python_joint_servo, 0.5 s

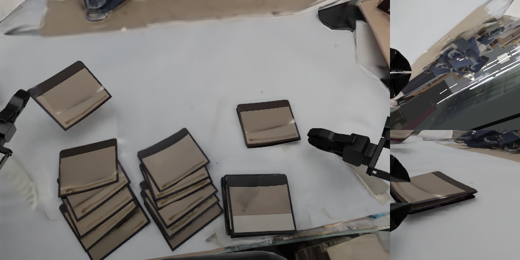R joints -48 -98 81 -97 -143 32 26, 406 -403 66, 65 62 -44, -24 -39 -89, 29. L joints -18 43 13 -73 89 40 -19, 619 456 155, 93 -36 1, -20 -50 84, 2. Camera 149 4 720, 45 -6 -89, -14 -99 0
right.servo_j([-0.839, -1.702, 1.410, -1.690, -2.501, 0.550, 0.461])
right.gripper.move(0.029)
left.servo_j([-0.310, 0.743, 0.224, -1.273, 1.561, 0.691, -0.333])
left.gripper.move(0.002)

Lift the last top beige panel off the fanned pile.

right.gripper.move(0.030)
left.servo_j([-0.261, 0.692, 0.263, -1.451, 1.667, 0.786, -0.140])
left.gripper.move(0.000)
